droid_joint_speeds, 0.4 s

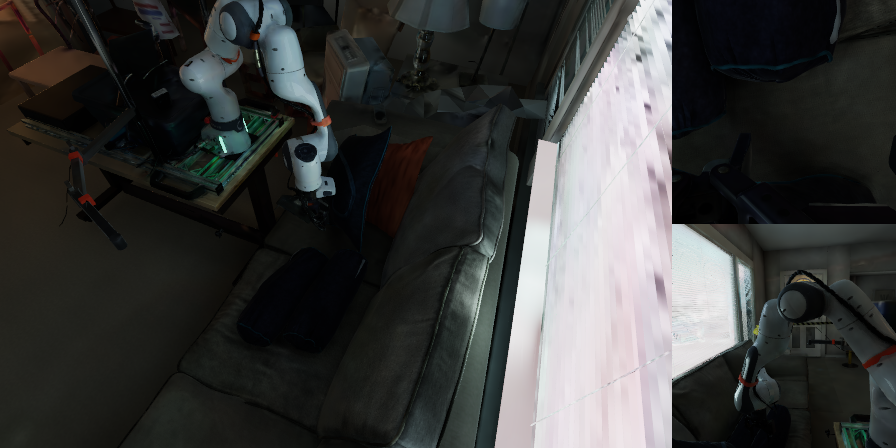R joints -5 37 -13 -131 30 162 -123, 461 -191 388, -2 1 -100, -98 22 2, 88. Camera 914 -950 1449, -27 58 -77, 91 42 0

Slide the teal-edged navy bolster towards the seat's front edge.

[-0.04, 0.12, 0.05, 0.08, -0.02, 0.05, -0.12, 0.00]
